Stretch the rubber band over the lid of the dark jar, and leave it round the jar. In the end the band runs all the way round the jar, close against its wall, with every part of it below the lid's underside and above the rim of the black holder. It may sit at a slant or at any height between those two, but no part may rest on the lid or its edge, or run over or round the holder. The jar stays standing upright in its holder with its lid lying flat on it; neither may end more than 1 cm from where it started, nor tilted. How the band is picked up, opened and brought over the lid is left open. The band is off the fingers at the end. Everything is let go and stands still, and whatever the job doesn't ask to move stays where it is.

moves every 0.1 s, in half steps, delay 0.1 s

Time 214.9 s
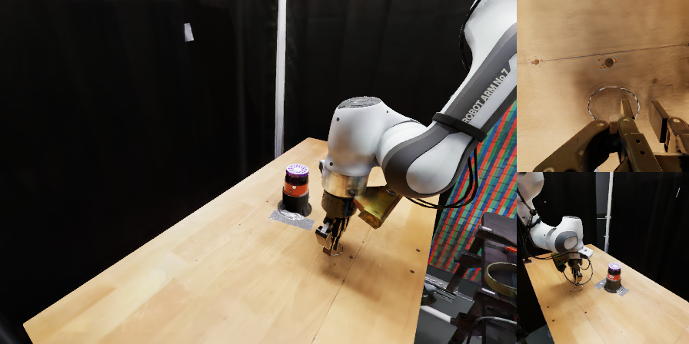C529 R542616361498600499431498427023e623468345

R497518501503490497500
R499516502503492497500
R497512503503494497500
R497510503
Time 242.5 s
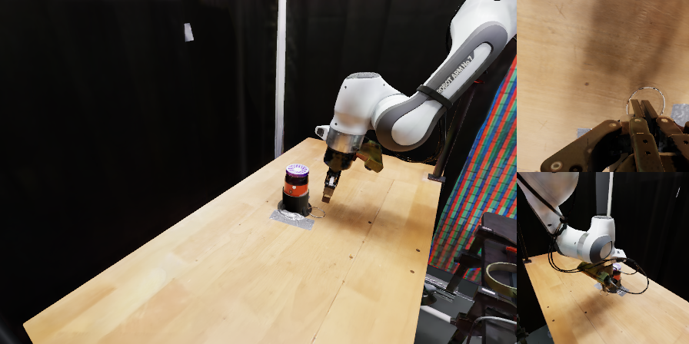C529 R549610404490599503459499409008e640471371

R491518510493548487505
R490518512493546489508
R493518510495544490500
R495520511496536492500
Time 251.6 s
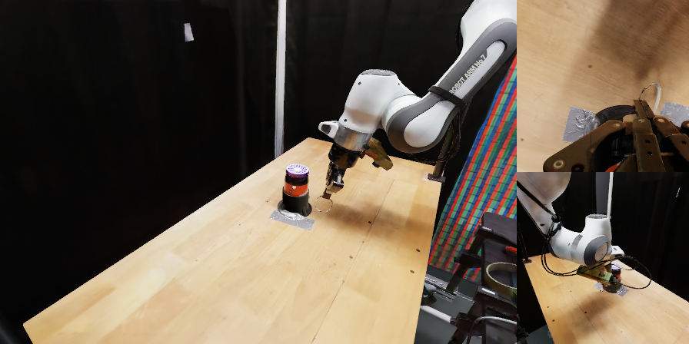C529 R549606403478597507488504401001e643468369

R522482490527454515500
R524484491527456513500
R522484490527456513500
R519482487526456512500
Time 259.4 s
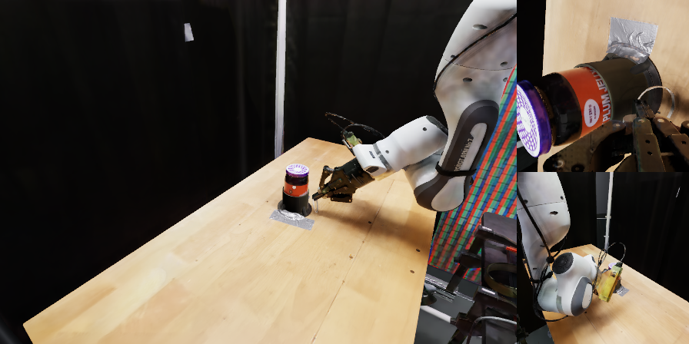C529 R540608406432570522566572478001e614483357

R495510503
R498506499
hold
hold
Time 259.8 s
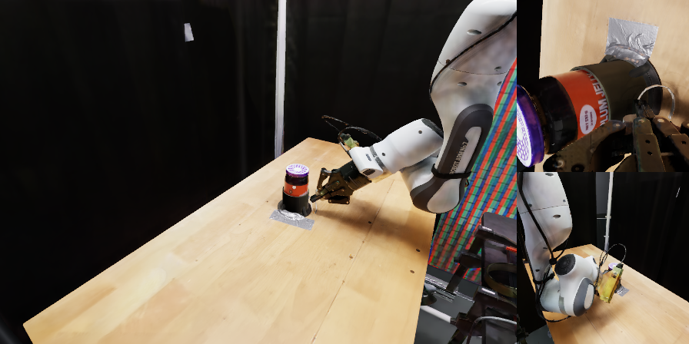C529 R539610406432570522567571478001e613484358

R501496498
R501496498
R501496498
R501496498
R501496498
R501496498
R501496498
R501496498
R501496498
R501496498
R501496498
R501496498
R501496498
R503496499
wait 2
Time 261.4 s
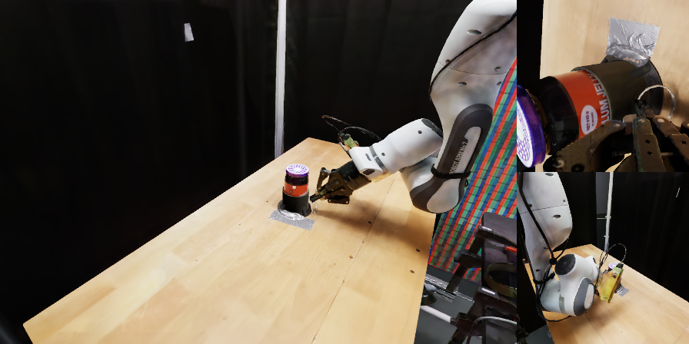C529 R539610406432570522566571478001e613484358

hold
R503500497
R503500499
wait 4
R500500500500500500514
hold
hold
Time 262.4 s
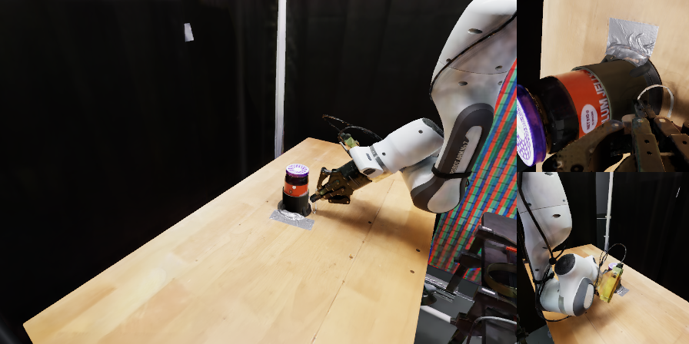C529 R539610406432570522566571477008e614484357

R497498501502500501492
R495498503502500501489
R495498503502500501492
hold
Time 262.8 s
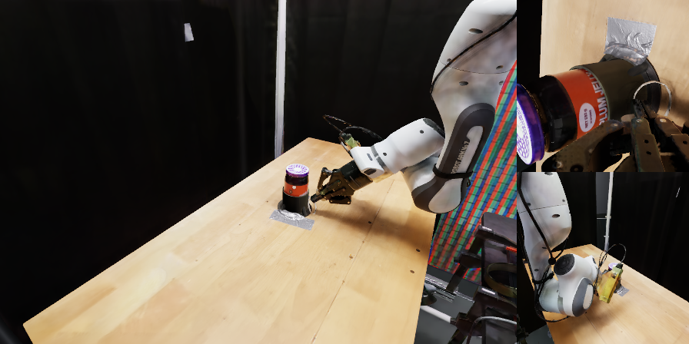C529 R540609406432570522566571477004e614484357

hold
R497504501
R498504499
R499504502
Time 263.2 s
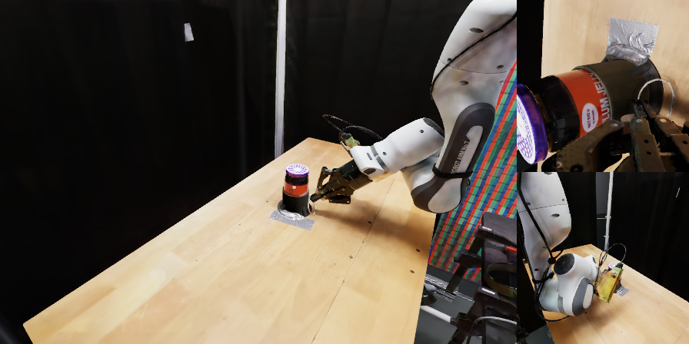C529 R539609406432570522566572477004e614484357

R501504503
R501504503
R501504503501500498514
R501504503
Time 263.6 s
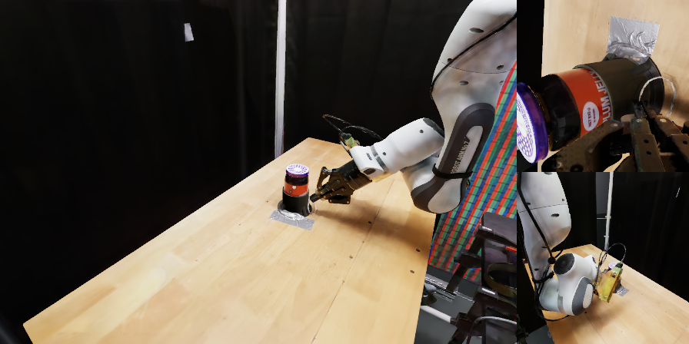C529 R539609406432570522566572477005e614484357

R501504503
R496498505502498501492
R494496506502498501490
R494498505502498501493
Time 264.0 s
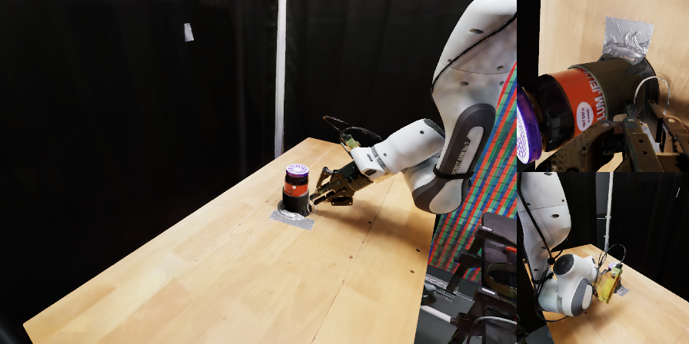C529 R540610406432570522566571477012e614484357

hold
hold
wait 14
R501498498
hold
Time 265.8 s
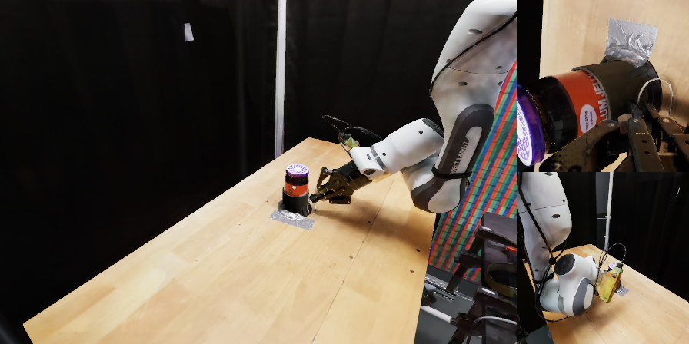C529 R539610406432570523567571478009e613484357

R503496497
R506492495
R510488495
R514484494
R519478491
R524474491
R529470488e531462501
R534468485e535458501
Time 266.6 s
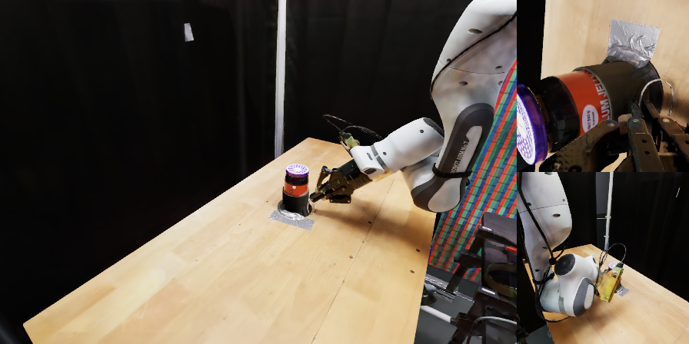C529 R540609407432570522567572479009e614484357

R535468482
R538470480
R534476479
R529480480
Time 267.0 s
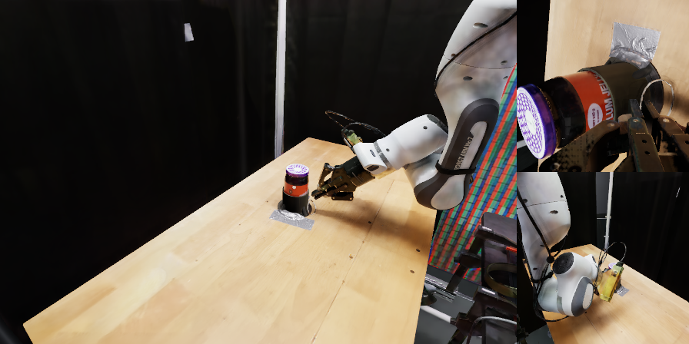C529 R541607407432569523566572479009e615482357

R527484481
R524486482
R524488482
R524486484
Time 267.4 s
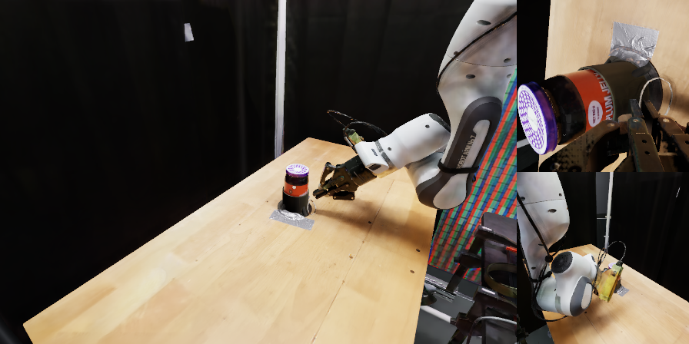C529 R542606406432569523566572479009e616481357

R521488486
R518490489
R513496493
R505500497
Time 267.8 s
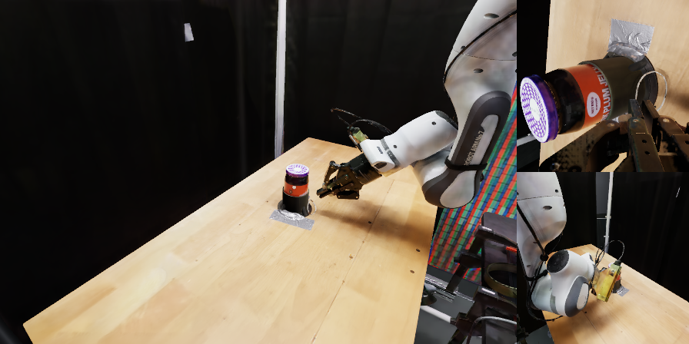C529 R544604405432570522566572478009e618479357

R500504500
R497506503
R496508505
R496506505
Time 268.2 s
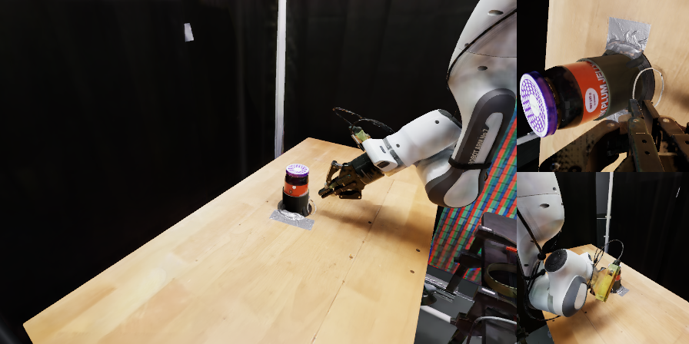C529 R545604404432570522566571478009e619478357

R496504505
R494502505
R494502505
R494502505
R494502505
R495502503
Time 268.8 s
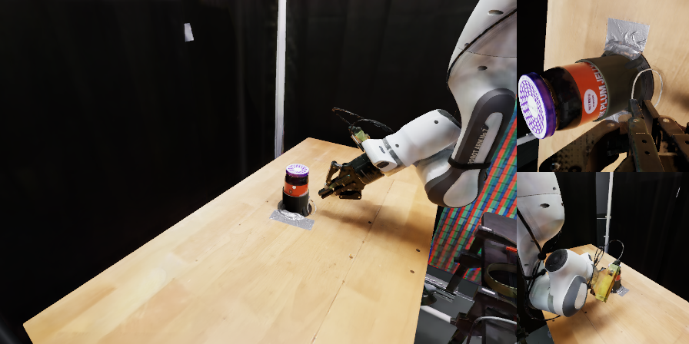C529 R545604404432570522567571478009e619478357

R497504503
R497504501
R500506500
R500506500
R500504500
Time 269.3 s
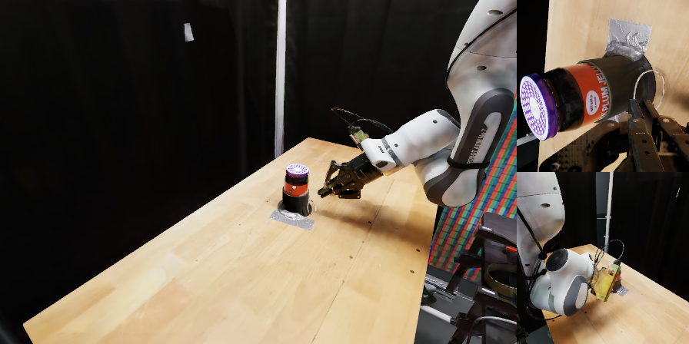C529 R544604404432570522567571478009e619478357

hold
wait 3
R500498500497504501500
R500500500495508503500
R499502497486514504500
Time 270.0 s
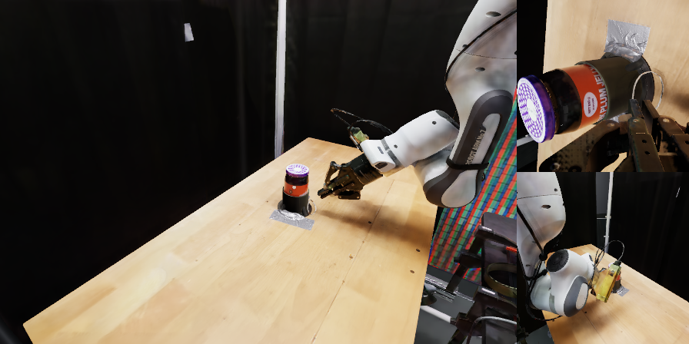C529 R545605405433570523567571478009e618478357

R499504496479520506500
R499506496472526510500
R503508499469532511500
R504510501465534510500
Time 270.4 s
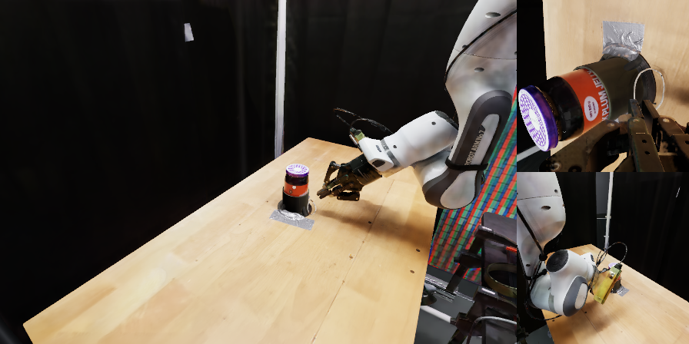C529 R544605404432570523561571465009e619479358

R504510501465536512500e520500529
R504508499463536511500
R504508501463536511500
R506508500462536509500
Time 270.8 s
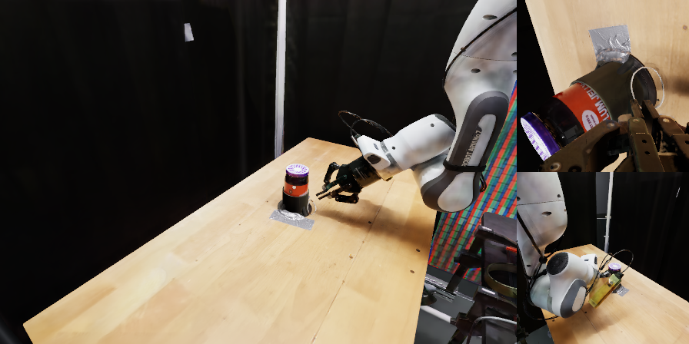C529 R544606405432569523549567444009e620479361

R506508500462538509500
R504510499463538510500
R505510497463536510500
R506510495463536510500
